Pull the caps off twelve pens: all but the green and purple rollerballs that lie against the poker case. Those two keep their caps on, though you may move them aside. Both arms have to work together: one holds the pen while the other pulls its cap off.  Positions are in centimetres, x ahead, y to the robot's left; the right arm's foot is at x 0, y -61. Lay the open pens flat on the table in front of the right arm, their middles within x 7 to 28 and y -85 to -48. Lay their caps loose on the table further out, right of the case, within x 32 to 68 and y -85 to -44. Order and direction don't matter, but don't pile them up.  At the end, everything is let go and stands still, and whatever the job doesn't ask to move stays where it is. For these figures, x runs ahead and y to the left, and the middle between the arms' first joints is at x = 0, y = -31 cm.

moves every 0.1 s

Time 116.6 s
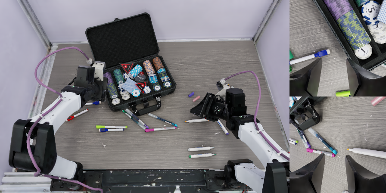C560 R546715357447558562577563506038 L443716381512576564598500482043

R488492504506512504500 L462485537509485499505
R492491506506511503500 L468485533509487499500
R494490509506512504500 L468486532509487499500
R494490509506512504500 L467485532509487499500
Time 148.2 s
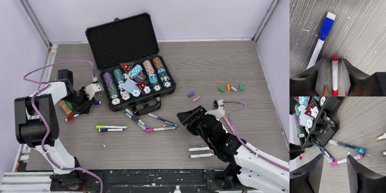C560 R532712350469545584561577481041 L426736371538590522550500414026

L499503498
L499502499
hold
hold
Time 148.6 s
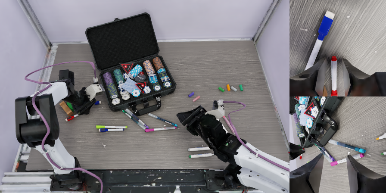C560 R532712349469545584561577482041 L426736370536591521551500414026

hold
L499502500
L499503500
L499503500500500500474
L499503500501500500474
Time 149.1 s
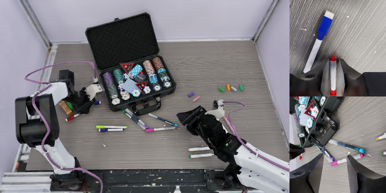C560 R532712349469545584561577482041 L426736370536591521551499414013

L499503501501501501484
L499503502501501501492
L499503502501501501492
L499503502501501501492
L499488502
L499473502
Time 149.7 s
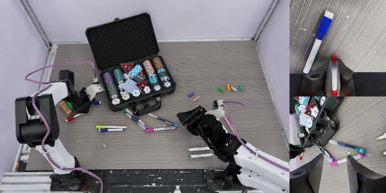C560 R532712349469545584561577482041 L426736370536591521551499414009

L503459501501500500492
L507445502501499499492
L512437503501498498492
L510452500
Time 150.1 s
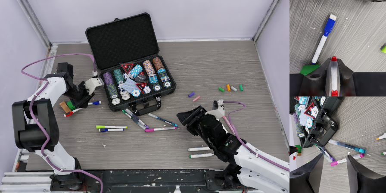C560 R532712349469545584561577481041 L427726372535591522551501414009

L521466494495495496492
L532476490492493495492
L543476491491491493492
L534476497494491494492
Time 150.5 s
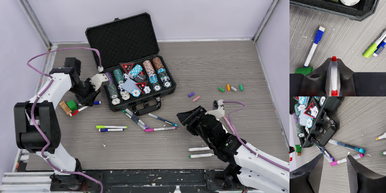C560 R532712349469545584561577481041 L437720370537591517554494416009

L533480498494489493492
L536485498493487493492
L544487498492487491492
L539489500494490492492
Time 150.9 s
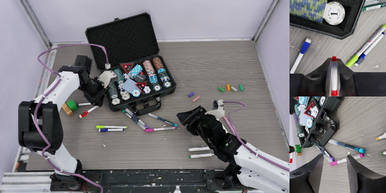C560 R532712349469545584561577481041 L446718369539591515560487421009

L538490502494489492492
L541490505495487490492
L548489507495487489492
L542488508497490490492
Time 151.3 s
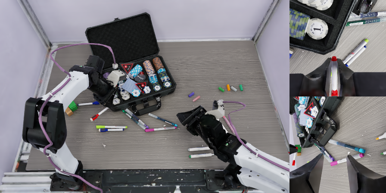C560 R532712349469545584561577481041 L459719367541590511568478430009

L544487509497489489492
L545487509497488488492
L552487509496487486492
L545487508497490487492
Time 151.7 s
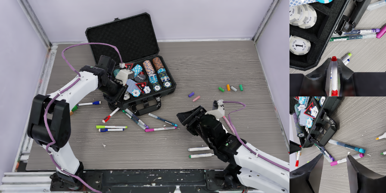C560 R532712349469545584561577481041 L468719366544589511572472437009

L546486509497490487492
L547485510498489487492
L554484510497488486492
L546485509498491487492
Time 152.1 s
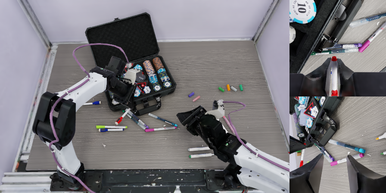C560 R532712349469545584561577481041 L480720366549587511576464446009

L547484509498490486492
L548484510498489485492
L554483510498488484492
L547484509499491486492
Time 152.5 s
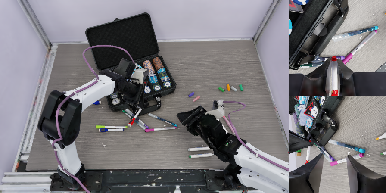C560 R532712349469545584561577481041 L493720365554583512578455456009

L549483509499491486492
L550482511499490485492
L553482512499490484492
R489500495501501503512 L554482511499490485492
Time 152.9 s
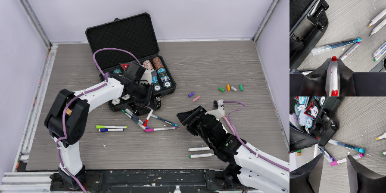C560 R532712349468545583561577482042 L505721365559579514578448465009

R478500489501502506512 L552481512500490485492
R468500484503504509519 L538479514502492487492
R467499486504509512512 L525479515503494490492
R475495493506512513508 L514480516504496492492
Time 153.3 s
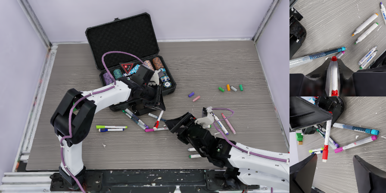C560 R520716340462545581560579484063 L515720364564575515576441472009

R478491500507514515500 L510482514504498494492
R481488506507515516500 L509483514505499495492
R481486507507513516500 L508483513505499495492
R487485508506511513500 L507485512505499496492
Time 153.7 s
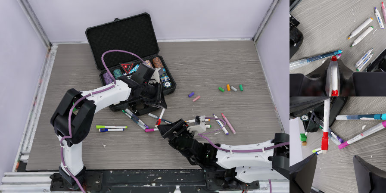C560 R513719338464541584553583482063 L516718366566573517575440472009

R490483515506510511500 L504490508503500497492
R492483519505508510500 L501495504
R492487521504507508500 L499497502
R492487520504506507500
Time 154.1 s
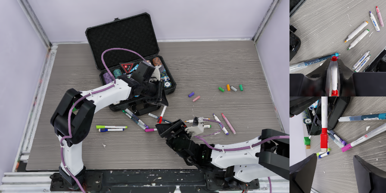C560 R512719339465539585550585482063 L517716367567572519573439471009

R492485518504505507500
R491485516504503506500
R492487516503503505500
R492489517503502504500 L500500498
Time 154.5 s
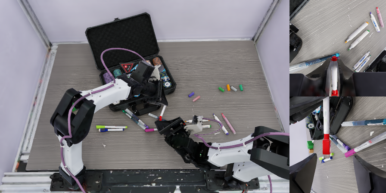C560 R511719343467537587546587481063 L517716368567572519574439471009

R492490515503501503500 L500500498
R493490512503500503500 L500500498
R493489509503500503500 L500500498
R494488507503500503500 L500500498
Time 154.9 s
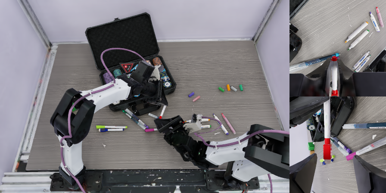C560 R510719344467536587545587481063 L517716368567571519573439471009

R495489507502500502500
R495490507
R496490507
R496491505
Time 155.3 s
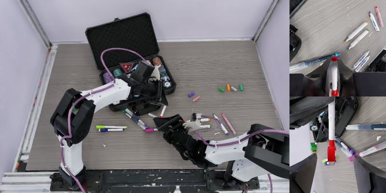C560 R509717346466535588544588482063 L517716368567571519573438471009

R498495503
R499497501
hold
hold
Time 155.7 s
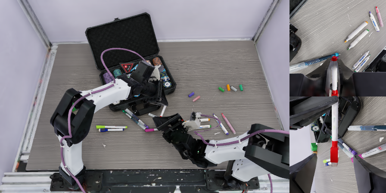C560 R509717346466534588544588483063 L517716368568571519573438471009

hold
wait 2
R501499500500501500460
R501499500500501500460
R501500500500501500460
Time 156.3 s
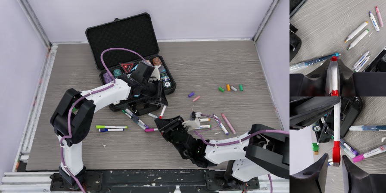C560 R508716346466534588544588483025 L517716368568571519573438471009

R501502500500501500475
R502502500500501500479
R501500501501501501490
R501500501501501501490
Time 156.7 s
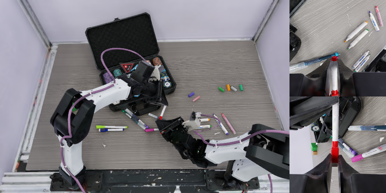C560 R509717346466534588545588483011 L517716367568571519573438471009

R501500501501501501490
R498500498500499501490 L500498505502499500492
R495501496499497501490 L501495510504497499492
R492502491498495501490 L501493515506496499492
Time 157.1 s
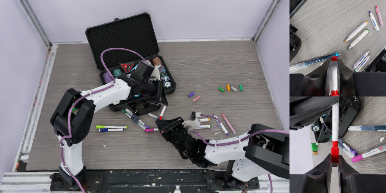C560 R508717346466534588544588483011 L517716368568571519573438471009

R489502487498494502490 L502490520508495498492
R485503479497492502490 L502488524510495497492
R481503471496490502490 L503485528512494497492
R477504464496489502490 L503483532513493496492
R477504463495490502490 L504481532513493496492
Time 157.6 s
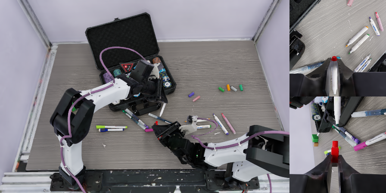C560 R503717339459534584544589485011 L517715371567570524574439470009

R484505470496494501490 L505481527512494496492
R489505476496497500490 L505481525511495496492
R509506483497499498490 L504482521509496496492
R526507487497500496490 L504483518508497496492
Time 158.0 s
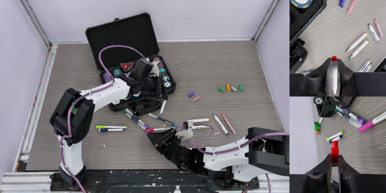C560 R500716331453535581542590486011 L517714374567568529574440469009

R543508495498500493490 L509485511507500499492
R553512498497500490490 L515487504508504502492
R549518501497499488490 L518489501507505503492
R547524504496497483490 L522495492507509506492
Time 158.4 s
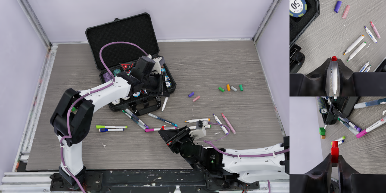C560 R512711333455532583537591485011 L520710375568566530573442463009

R546529505495494480490 L524505483505512509492
R546532506494492478490 L524511481504513511492
R545532506493490477490 L525515479504513513492
R541535505491488475490 L523516480504513514492
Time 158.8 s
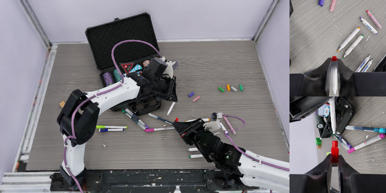C560 R527709341461535585544589484011 L528710368567570524570449450009

R538537504490486474490 L522514480505513514492
R535535503489484476490 L520513481506512513492
R530526504490483479490 L518514482506511512492
R527517505492482482490 L517514483505511512492
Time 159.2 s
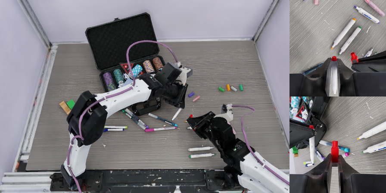C560 R543717348470548582561576477011 L535712361563575518567459438009

R523509508493482484490 L516513486505509511492
R523508510494482486490 L514512488505508510492
R523507511495482486490 L512512488505508509492
R514505506496483490490 L508511492504506508492
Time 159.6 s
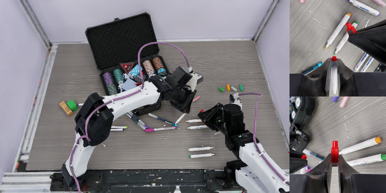C560 R555720355475557578573564476011 L540713357560579515563466430009

R514503508498484490490 L510511493504505507492
R517502511498485490490 L511511492504506507492
R525501516498486489490 L513511490504506507492
R520499514499488492490 L512510491504506507492
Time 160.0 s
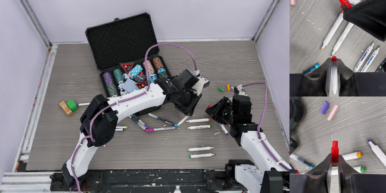C560 R564721361478562575580555478011 L543714354558581514559471425009

R518501512499487491490 L511510490504506507492
R519501512499487491490 L511510491505506507492
R525499518499488490490 L513511490505506507492
R521500515499490492490 L511511491504505507492
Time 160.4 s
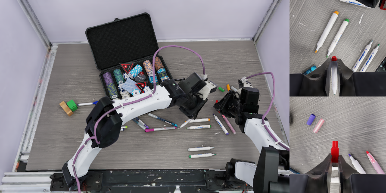C560 R574721367482566573587546481011 L547714350555582513555476420009

R520501514499489492490 L511511490505505507492
R521502514499489492490 L510511490505506507492
R527502519498489491490 L512511490506506507492
R521501515499490493490 L511510492505505506492
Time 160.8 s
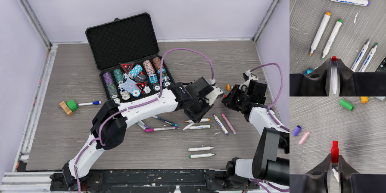C560 R584722374486568572592536484011 L551715347553584513550481415009

R520501514499490492490 L511511491505505507492
R521501514499489492490 L510512490505506507492
R527502519498490491490 L512512489506507507492
R521502515498491493490 L509512490505505507492
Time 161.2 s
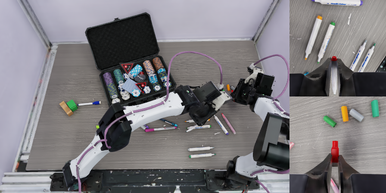C560 R594722381491569572596526487011 L555716344551585512544486411009

R520502514499491493490 L510514489505506507492
R521503514498491492490 L511516489506506507492
R525503517498492492490 L512517489507507507492
R530503519499492491490 L512523488507507507492
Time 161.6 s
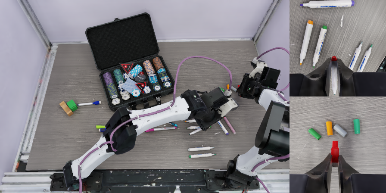C560 R602723387494570571598517492011 L559718340549586512538492408009

R531504519499492490490 L511528488506506507492
R529505517498492491490 L508529492506505506492
R528508518498493491490 L506530496505503505492
R525511515498493491490 L505528499504502503492
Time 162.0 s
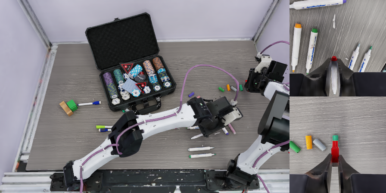C560 R613724394498570571600507496011 L561724336546588512532496405009

R521513512498493493490 L505527501504501502492
R515516509499494495490 L505529501503500502492
R509515507500495496490 L504529500503499502492
R505513506501496497490 L504528500502499502492
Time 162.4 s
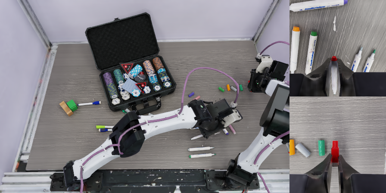C560 R618729396501572570600501498011 L561728337546588513532497405009

R502511505501496498490 L503526500
R501509504501497500490 L503522500
R499510502501497501490 L503521500
R498511500500497501490 L502521500
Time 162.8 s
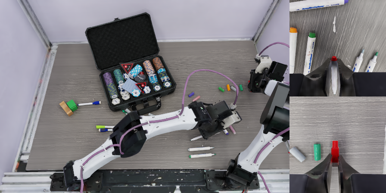C560 R619731398502571571600498499011 L562730337546588513532498405009

R497512499500497501490 L502521500
R495514497499497502490 L502522500
R494515496499497502490 L501522499
R494513495498497503490 L501520499
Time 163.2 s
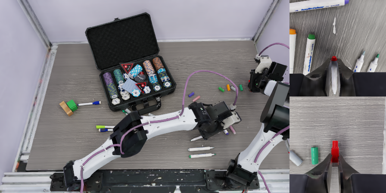C560 R620732399502569572600497499011 L562732337546588513532498405009

R493512494498497503490 L501518499
R493510494498497503490 L501517499
R493509494498497503490 L501516500
R493509493498497503490 L501516500
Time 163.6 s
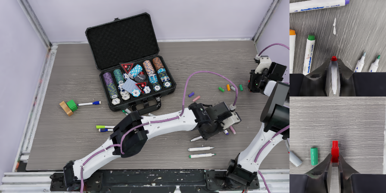C560 R620733399502569572600497499011 L562733337546588514532498405009

R493509493498497503490 L500515499
R493509493498498503490 L500511499
R493507496499498503490 L500504499
R494504498
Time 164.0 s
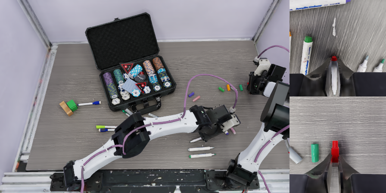C560 R619735398501571571600499500011 L562736337544589515532500405009

R496501500
R498499501
hold
hold
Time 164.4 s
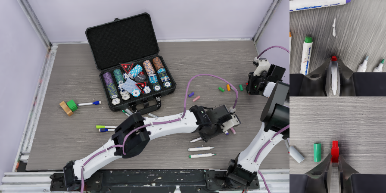C560 R618735397499571571600500501011 L562736337544588515532500405009

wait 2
R501499501500500499514 L500500500500500500514
R501499501500500499510 L500500500500500500511
R501499500500500499509 L500500500500500500509
hold
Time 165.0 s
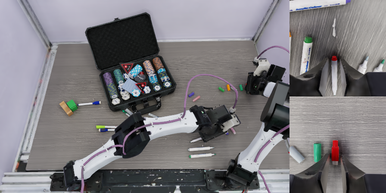C560 R618735397499571571600500502021 L562736337544588515532500405019

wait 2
R501483500 L499484500
R501467500 L499468500
R486453493500494500500 L492449501
R474438490502488499500 L486433502500500498500
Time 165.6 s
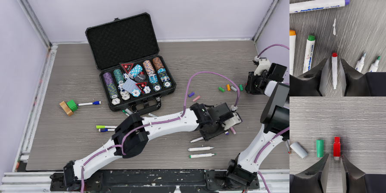C560 R617731396498572569600500503021 L562731337544588515532500405019

R462447485503483499500 L475442503500501498500
R452465482501479500500 L468445504500501497500
R450487480499479501500 L469450506500501495500
R448504473495478503500 L470457511500502493500
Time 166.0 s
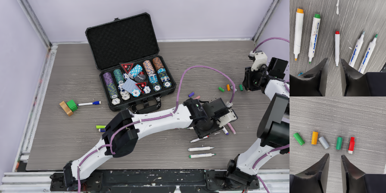C560 R607719393488569571598497520021 L553722336542590514533499405019

R448506471495478503500 L472466513500503491500
R452500475498479502500 L473472511501503491500
R450496476500478501500 L475471511501504490504
R450496476500478502500 L479469511502504488500
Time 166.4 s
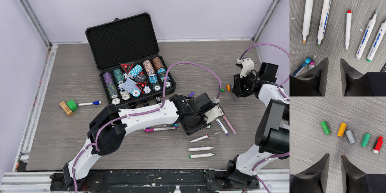C560 R594721386474571566592498538021 L542721338543589513533497406021

R452498476499479502500 L481469511502505488500
R451499475499479502500 L477471512502504488505
R451499473499478502500 L475472513502505488500
R453499474499479502500 L474474511501505489500
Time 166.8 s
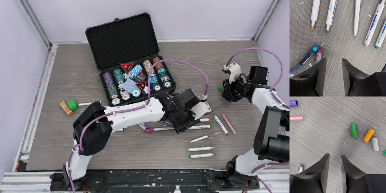C560 R581721381462571559583497556021 L532719341547588512532495406026

R453498474499479502500 L472473512502505488500
R452499473498479502500 L471473511502505488500
R454500472498480502500 L471475510502505489500
R453500471497480503500 L471475510502506489507
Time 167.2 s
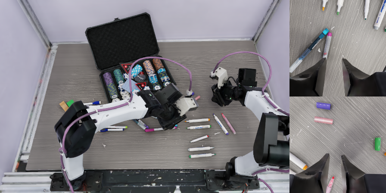C560 R569721375452571551570497571021 L521717344551585511532493406027

R453501470497479503500 L471476510502506488507
R456501471497480503500 L471479508501506489505
R455501470497480502504 L469479508501506489505
R455500469497480502500 L469479508502506489500
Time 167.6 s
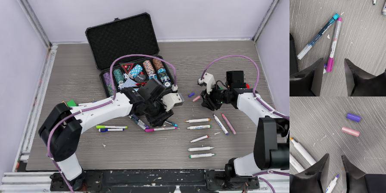C560 R556722370443571541555497583023 L510715347556582510531490406035

R457500471498481502500 L470481507502507490500
R456500470497480502500 L469481506502507490500
R457501469497480502500 L469481506501507490500
R459500470497481502500 L469483504501507491500
